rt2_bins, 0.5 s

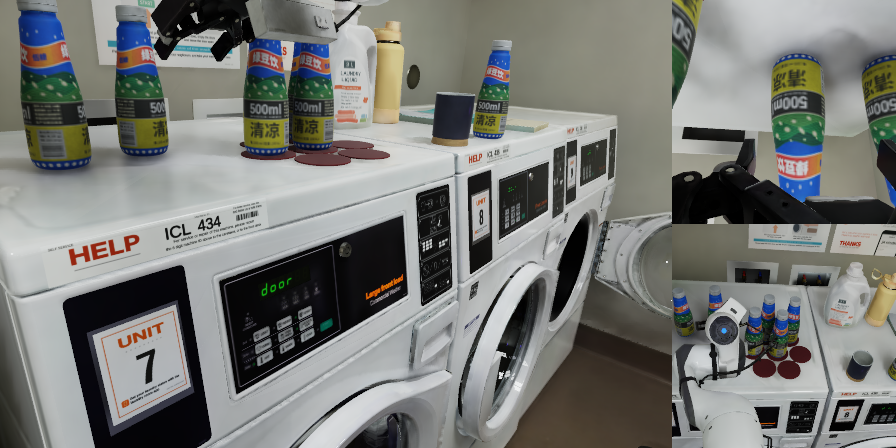R 778 74 147, 76 10 -65, -15 99 -1, 85. Camera 202 432 145, 61 -72 -33, -75 -66 5

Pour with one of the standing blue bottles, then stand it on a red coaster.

0 145 129 124 126 124 123 1
